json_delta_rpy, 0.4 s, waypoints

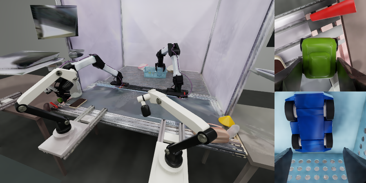R 380 -82 58, 31 4 -95, 19 -98 1, 74. L -510 554 61, -32 43 -85, 30 89 34, 46. Camera -1119 -234 550, 85 25 -46, 29 -96 0

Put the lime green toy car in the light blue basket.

{"right": {"position": {"x": -23.6, "y": -10.7, "z": 56.1}, "rotation": {"roll": 3.1, "pitch": -4.8, "yaw": -1.7}, "grip": 0.89}, "left": {"position": {"x": 29.7, "y": -49.3, "z": 12.2}, "rotation": {"roll": 0.7, "pitch": 0.9, "yaw": -2.6}, "grip": 0.01}}
